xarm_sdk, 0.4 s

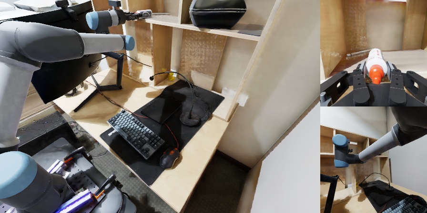R 859 259 508, 98 -19 0, -19 -98 0, 38. Camera 114 -456 646, 61 45 -66, 59 -81 0
arm.set_servo_cartesian([858.6, 259.4, 507.7, -67.3, -89.7, -123.8])
arm.set_gripper_position(382)

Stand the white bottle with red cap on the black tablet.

arm.set_servo_cartesian([773.9, 258.7, 530.7, -177.1, -88.8, -14.1])
arm.set_gripper_position(0)
